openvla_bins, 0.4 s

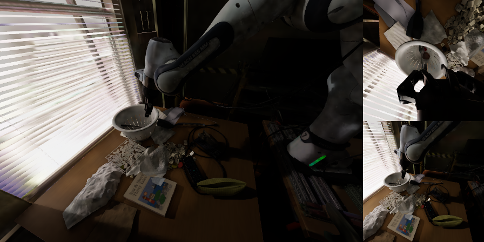R -185 -48 639, -34 67 66, 20 74 -64, 50. Camera 596, 1 -77 -64

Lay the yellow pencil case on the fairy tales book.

190 171 86 119 150 119 145
